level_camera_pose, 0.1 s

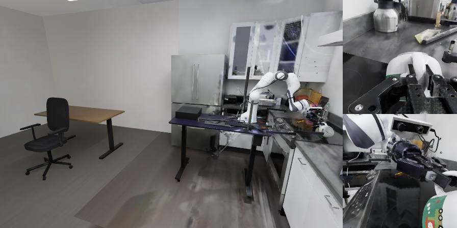R 1481 552 1585, 2 25 -97, -100 -2 -3, 18. Camera 687, 0 27 96, 100 0 0
R870638646502525403400498497018

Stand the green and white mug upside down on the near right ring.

R869642657504525403400500496000
